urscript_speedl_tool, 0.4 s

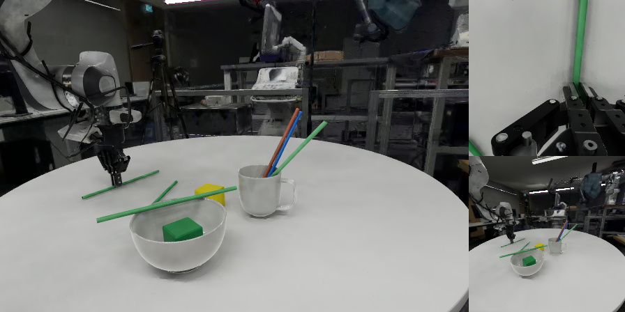R -342 283 759, 0 100 0, -80 0 60, 7. Camera 300, -1 28 96, 100 4 0

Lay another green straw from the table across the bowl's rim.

speedl(in_tool([0.007, -0.004, -0.147, 0.00, 0.00, 0.00]), a=5)
rq_move(232)
